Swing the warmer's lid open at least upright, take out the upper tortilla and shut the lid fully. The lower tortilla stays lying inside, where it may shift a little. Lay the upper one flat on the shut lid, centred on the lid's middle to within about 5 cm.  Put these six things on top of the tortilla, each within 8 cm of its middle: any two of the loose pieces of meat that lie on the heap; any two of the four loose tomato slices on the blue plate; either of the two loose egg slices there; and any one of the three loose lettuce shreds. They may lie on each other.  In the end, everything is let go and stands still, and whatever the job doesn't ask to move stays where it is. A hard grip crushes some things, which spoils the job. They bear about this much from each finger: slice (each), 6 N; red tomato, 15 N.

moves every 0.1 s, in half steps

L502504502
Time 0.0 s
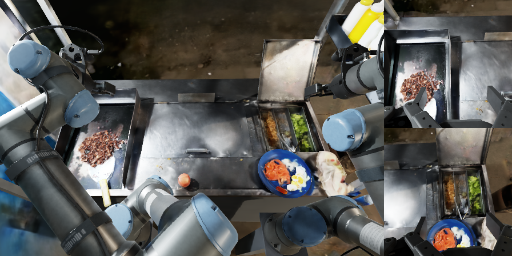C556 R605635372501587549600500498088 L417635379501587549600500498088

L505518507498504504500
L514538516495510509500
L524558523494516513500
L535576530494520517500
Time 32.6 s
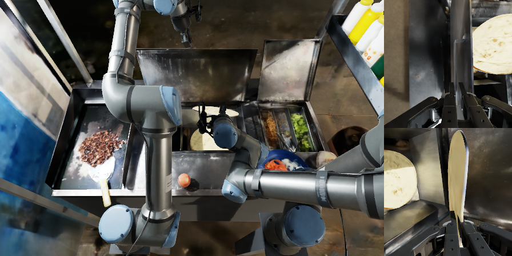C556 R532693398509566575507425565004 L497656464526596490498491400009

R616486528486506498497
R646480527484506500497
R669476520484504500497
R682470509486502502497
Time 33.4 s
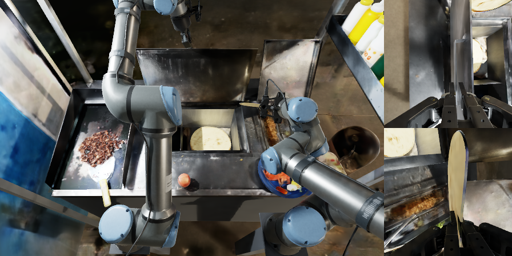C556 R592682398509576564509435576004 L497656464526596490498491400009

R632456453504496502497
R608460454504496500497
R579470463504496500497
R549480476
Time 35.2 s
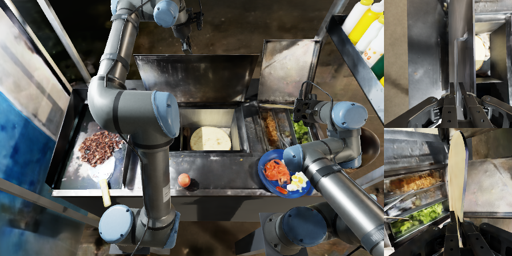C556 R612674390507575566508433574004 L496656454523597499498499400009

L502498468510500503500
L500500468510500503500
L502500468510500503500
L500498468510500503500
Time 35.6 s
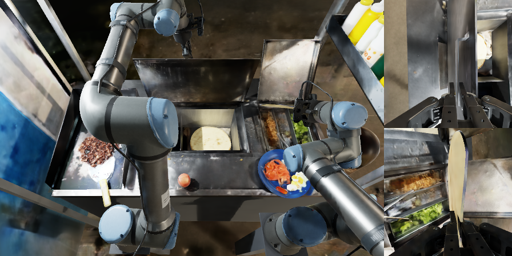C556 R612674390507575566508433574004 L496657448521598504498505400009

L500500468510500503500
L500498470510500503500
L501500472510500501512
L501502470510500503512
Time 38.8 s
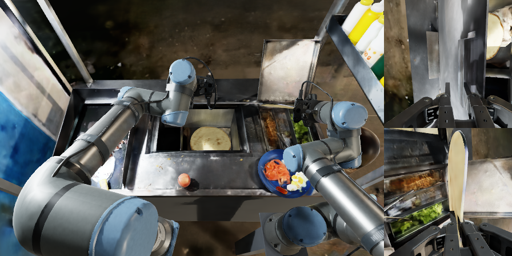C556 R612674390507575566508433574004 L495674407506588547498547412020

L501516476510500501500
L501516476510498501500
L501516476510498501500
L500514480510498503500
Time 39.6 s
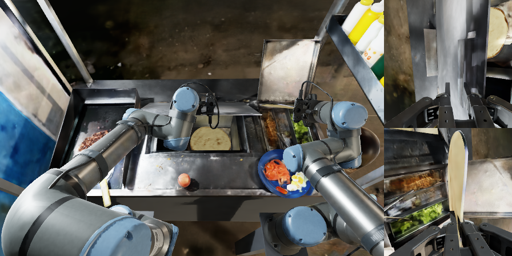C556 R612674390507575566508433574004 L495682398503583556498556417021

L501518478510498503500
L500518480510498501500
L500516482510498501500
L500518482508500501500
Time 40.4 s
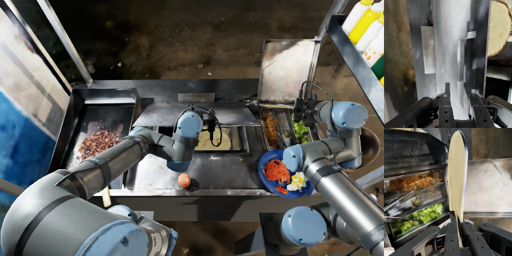C556 R612674390507575566508433574004 L495690391499576565498565424021

L500522482510498501500
L502520484510498501500
L502520484508498501500
L502522484510498501500
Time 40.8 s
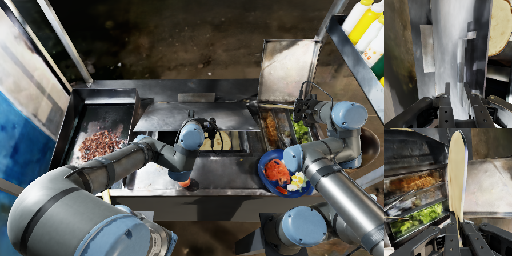C556 R612674390507575566508433574004 L495694387498572569498569428021

L500524484510498501500
L500524484510498501500
L500524486510498501500
L502524484510498503500
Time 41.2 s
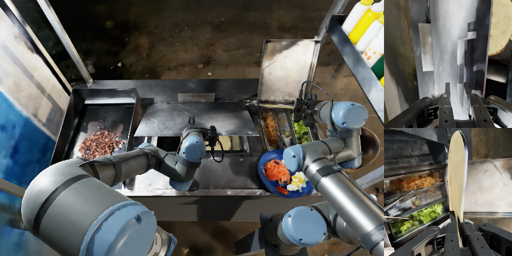C556 R612674390507575566508433574004 L495699384496568573498573432021

L502522486508498501500
L501522488508498501500
L499522490510498501500
L499526488510498501500
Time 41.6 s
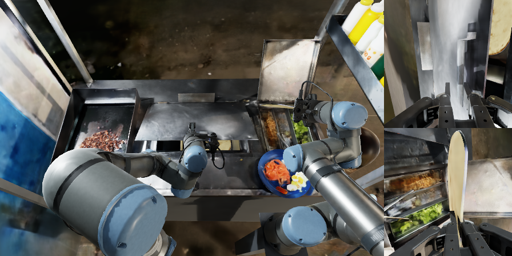C556 R612674390507575566508433574004 L495704382494564576498576436021

L499526488510496501500
L501526488510496501500
L501526488510496501500
L501522490508498501500
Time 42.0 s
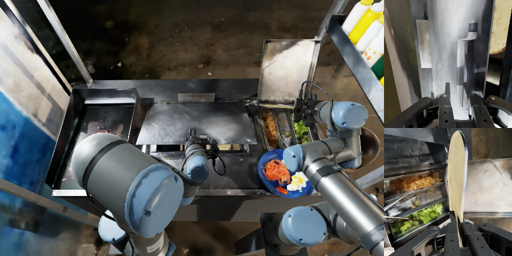C556 R612674390507575566508433574004 L495709380492560580499580440021

L501524490
L501526490504498502500
L501528490
L501528490
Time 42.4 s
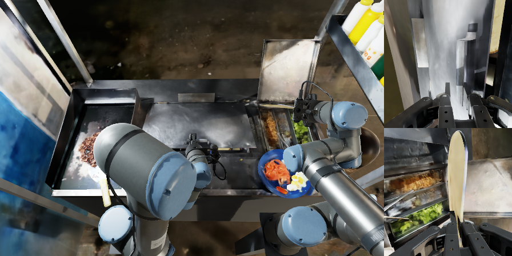C556 R612674390507575566508433574004 L495714378490559580498581441021

L501528492502498500500
L501528492
L501526492
L501524494502498500500
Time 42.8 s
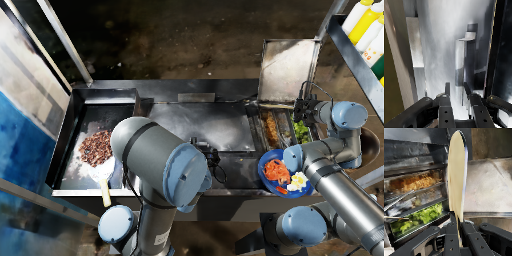C556 R612674390507575566508433574004 L495720376489558581498581441021

L501528494502496502500
L501528494
L500528496
L500526496502498500500
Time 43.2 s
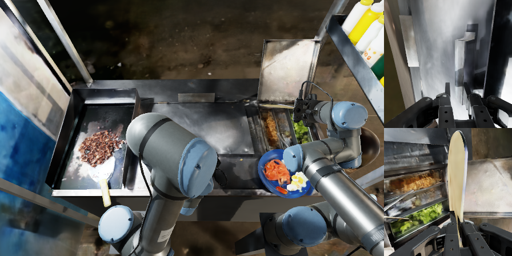C556 R612674390507575566508433574004 L495726375487558581498581442021

L500528496
L500528496502496502500
L502528498
L502522498
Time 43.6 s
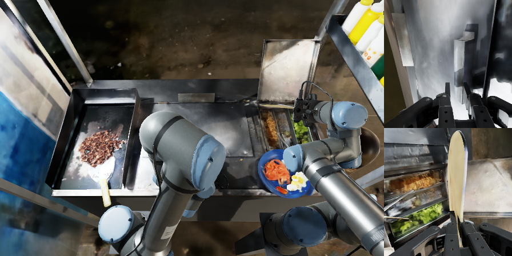C556 R612674390507575566508433574004 L495732374485557580498581442021

L502518500502498500500
L501502490
L500490482
L501480472
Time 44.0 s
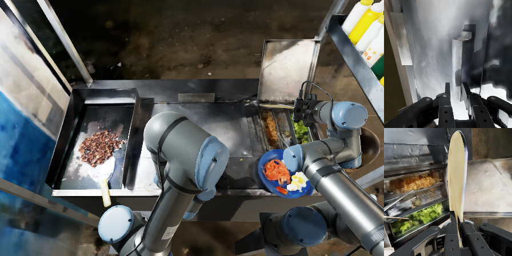C556 R612674390507575566508433574004 L495732372484557581498582442020

L501482476
L501482476
L499482476
L501478474
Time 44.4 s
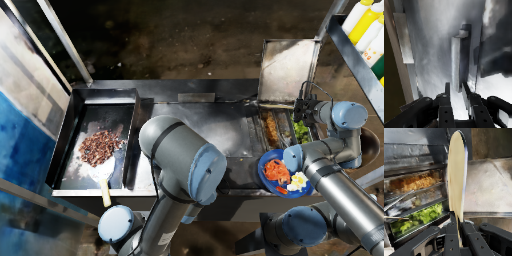C556 R612674390507575566508433574004 L495729367484557581498582442020

L501480474
L500486482
L499492490
hold
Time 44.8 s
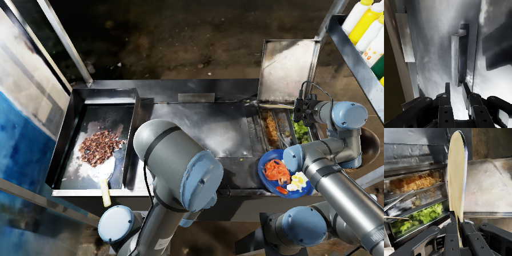C556 R612674390507575566508433574004 L495727365484557581499582442020

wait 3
L500498504
L496498514498498500500
L491496527494496499500
L483492540490494499500
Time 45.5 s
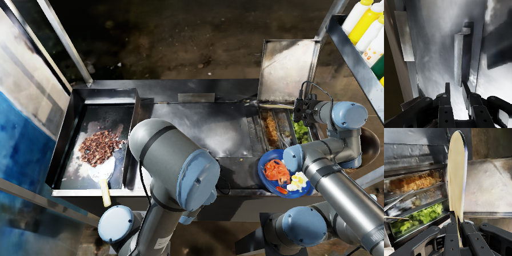C556 R612674390507575566508433574004 L493726367483559579500580440020

L474486551486492498500
L463482560482490498500
L454476565480486498500
L444470564480486496500
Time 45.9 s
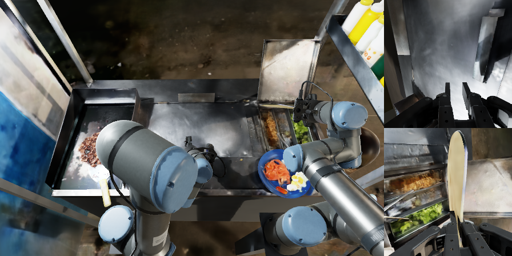C556 R612674390507575566508433574004 L486723378478567570505573432020

L435462561481484494500
L423458555479484490500
L418452547479484488500
L413446536479484488500
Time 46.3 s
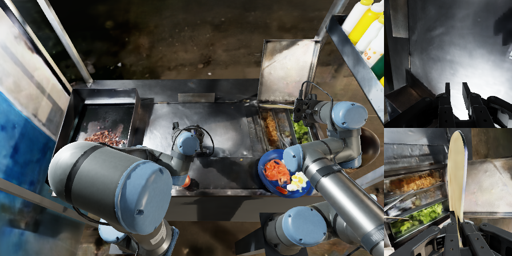C556 R612674390507575566508433574004 L472715387476578558517562424020

L413442524482484486500
L414440512482484486500
L419442501484484484500
L426444491488486484500
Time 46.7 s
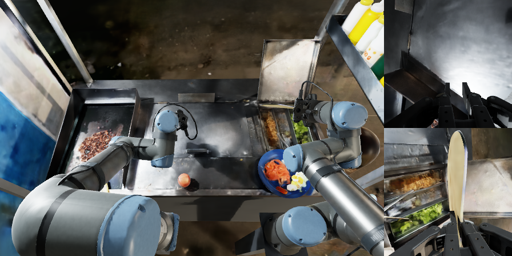C556 R612674390507575566508433574004 L457705389478586546530551419020

L437448487490486485500
L448454484491488487500
L460462483493490489500
L470472484497494492500
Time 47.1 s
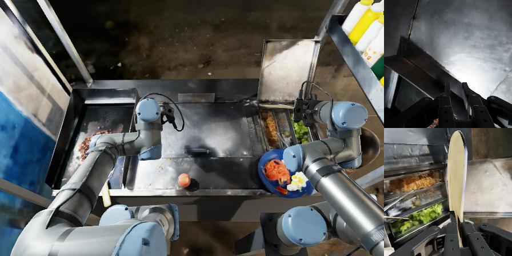C556 R612674390507575566508433574004 L448697386482590540540544420020

L483482490499496494500
L492490497
hold
hold
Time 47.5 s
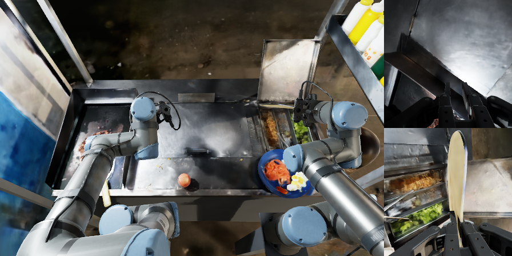C556 R612674390507575566508433574004 L446696385484590540542543420020

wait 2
R487502511500496500497
R448508534500482500497
R389514568500460502497
R330524591502440502497
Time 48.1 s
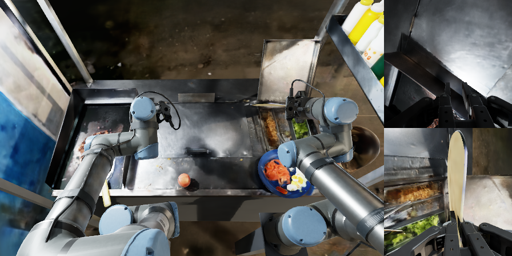C556 R599676397496575567497433575004 L446695385484590540542543420020

R285534598504428504497
R254548590505418505497
R238558570509414505497
R239566546511414505497
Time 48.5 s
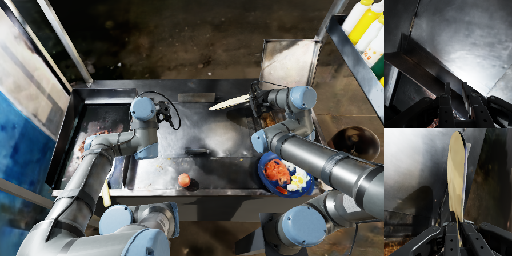C556 R554685412461571558463430561004 L446695385484590540542543420020

R256568518513420508497
R293564500511432507497
R340554487511446507497
R401536486507466505497
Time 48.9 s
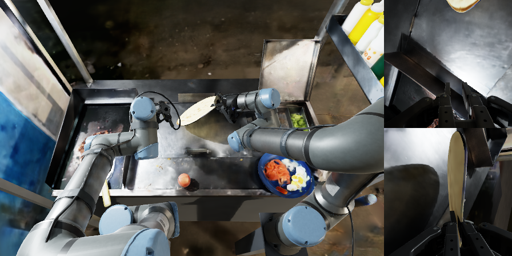C556 R519696412436565542446424536004 L446695385484590540542543420020

R457516493504484502497
R490504499
hold
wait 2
R500512500 L488502499498498500500
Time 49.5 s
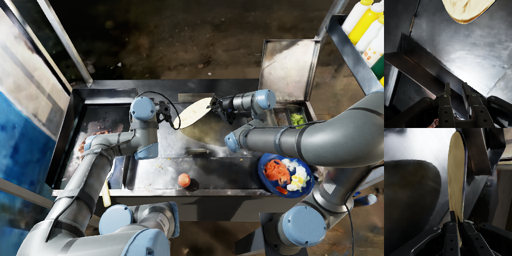C556 R515697412434564540445423533004 L446695385484590540542543420020

R500522500 L476502497496494498500
R500524500 L476500497496494498500
R500514500 L476500495496494496500
R502508500 L474500495496494498500
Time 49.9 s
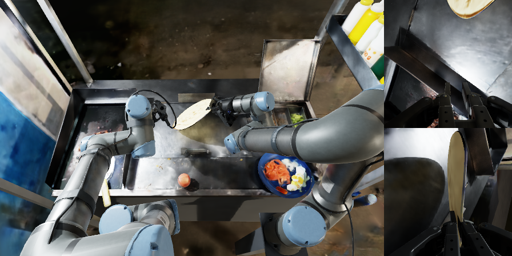C556 R515700412434564540445423533004 L442696384484592537546540420020

R502504498500500500521 L468502494495492495500
R504506496500500500521 L470502497495492495500
R511514493500500500521 L470502497495492495506
R515522492500500500508 L468500496496492498506
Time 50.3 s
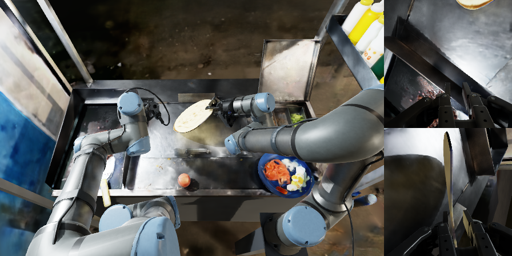C556 R516701412434564540445423533025 L437696384485593533550536421021

R517528490 L468500494496492498506
R515528490 L468500494495492495500
R517528490 L468500494495492495500
R517528490 L468502496495492495500
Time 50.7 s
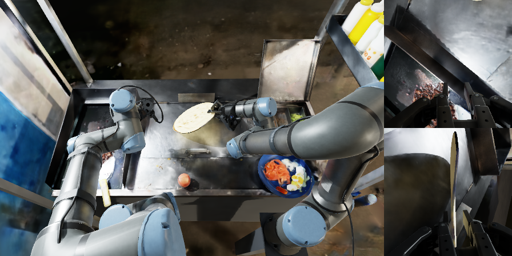C556 R519706410434564540445423533025 L430696382485595529556532423027

R517528490 L468502494496492496500
R515530490 L468502496495492495500
R515530490 L468500494494492497500
R515530492 L468502496494492497500
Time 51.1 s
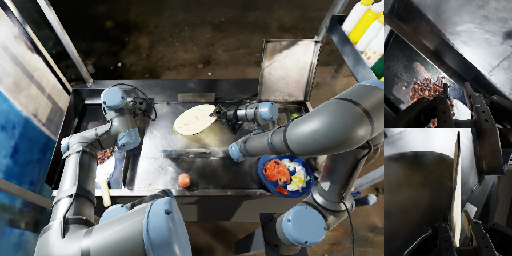C556 R521711408434564540445423533025 L424696382486596525560528425027

R515530492 L468502494495492495500
R515530492 L466502494495492495500
R513530489 L466502494495492495500
R513530491 L468502494496492498500
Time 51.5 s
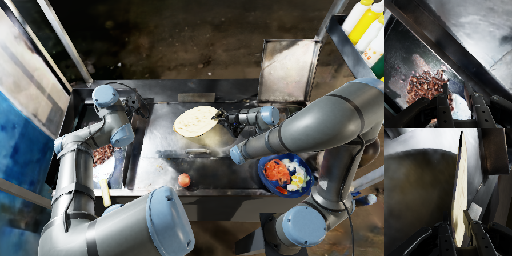C556 R524716407434564540445423533025 L419697381488597522564524427027

R513526493 L472502497496494496500
R513526493498502498500 L474502497496494496507
R511528493 L470502497495494495507
R511532493496500496500 L468502494494492497506
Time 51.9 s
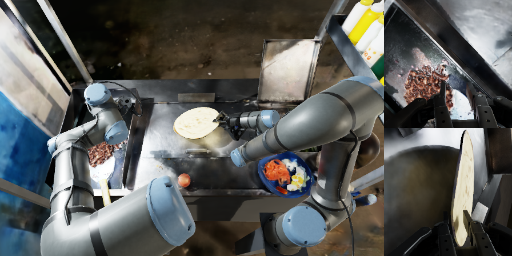C556 R526721406435565540445424534025 L413697380490598518568520430034

R509532493 L468502494494492497500
R511532493 L468502494495492495500
R511532493498500498500 L468502496495492495500
R511530493 L470502497495492495500
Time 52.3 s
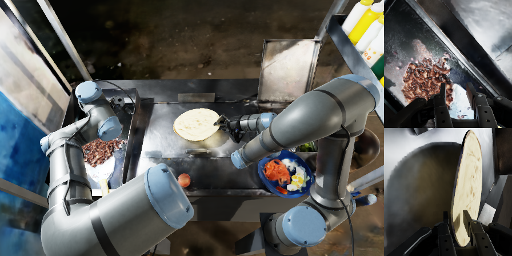C556 R527727405436566538443425534025 L407697379491599514572516433034

R511528493498500496500 L470502495494492497500
R511530495 L468502494494492497500
R511532495498502498500 L468502494495492495500
R509530495498502498500 L470502495496492496500
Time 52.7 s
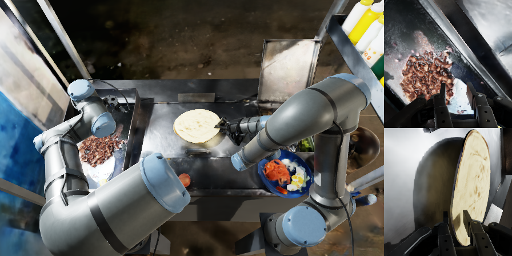C556 R529732404437567538442426535025 L402698378493599510576512436034

R517518490 L470500495496492496500
R524508485 L470502497496492498500
R528502481 L470502497495492495500
R522498486 L476502497494494497500
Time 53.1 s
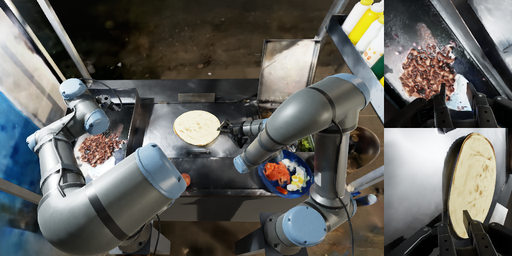C556 R533734401438568538442427535025 L396698377495600507579509440034

R513490491498500498521 L476500495496494498507
R506482497496500496521 L478502495496496498507
R504478496497500494521 L478502495496494498506
R504480498496500496508 L482502498496496498500
